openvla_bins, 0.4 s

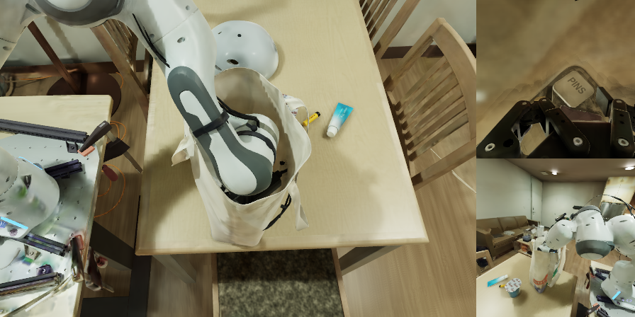R 23 179 869, 27 77 57, -76 54 -37, 62. Camera 876, 0 -45 -89

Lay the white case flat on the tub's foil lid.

128 129 128 127 128 128 53
